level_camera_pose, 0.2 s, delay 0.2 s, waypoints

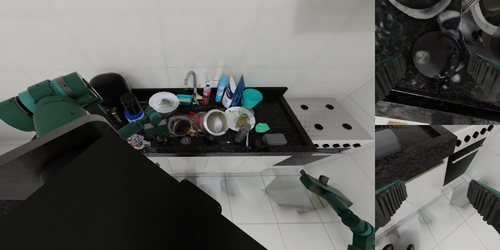R 702 747 142, 41 66 63, 83 1 -55, 80. L -213 818 446, 0 100 1, 95 -1 30, 80. Base. Head 34 56. Camera 846, -1 83 56, 100 1 0
R675687285541566563583501445080 L447705362500600501595499530080 B500500500 E500500

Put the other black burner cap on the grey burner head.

L447706361501600501595499530079 E499500
